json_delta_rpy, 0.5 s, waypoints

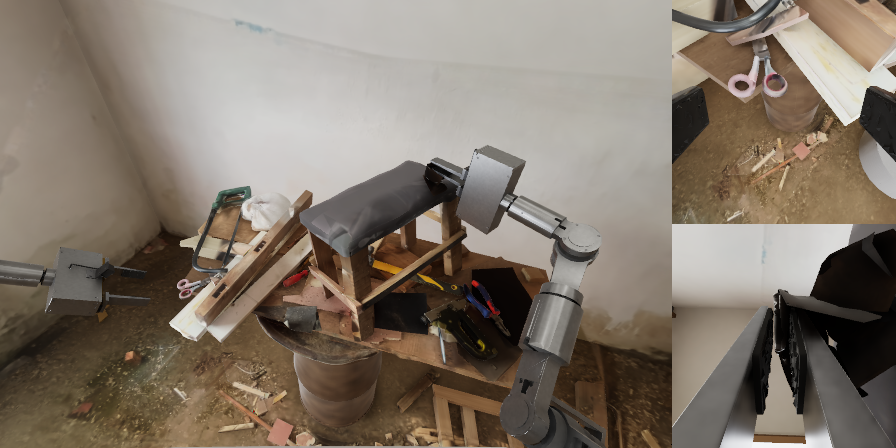R 718 -236 361, 80 60 2, 3 -2 -100, 8. L 576 492 91, 37 -67 -64, -88 -48 0, 89. Base. Head 0 40. Camera 57 2 731, 77 0 -64, 0 -100 0

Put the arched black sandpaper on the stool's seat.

{"right": {"position": {"x": -1.1, "y": -0.5, "z": -6.5}, "rotation": {"roll": -0.2, "pitch": 0.2, "yaw": 0.2}, "grip": 0.00}, "left": {"position": {"x": 0.3, "y": 0.2, "z": 0.0}, "grip": 0.94}, "head": {"pan": 0.0, "tilt": -0.1}}
